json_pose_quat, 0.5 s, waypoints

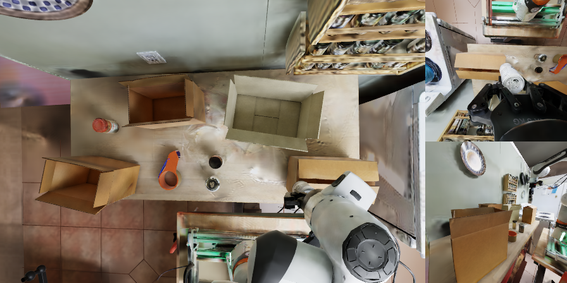R 323 -147 361, 4 2 -100, -5 100 1, 50. Camera 449 -2 1062, 1 14 -99, 0 -99 -14
{"arm": {"position": [0.323, -0.147, 0.361], "rotation": [0.020, -0.025, 0.999, 0.007], "gripper": 0.050}}

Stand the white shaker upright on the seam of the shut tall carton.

{"arm": {"position": [0.340, -0.258, 0.354], "rotation": [-0.002, 0.015, 1.000, 0.001], "gripper": 0.010}}
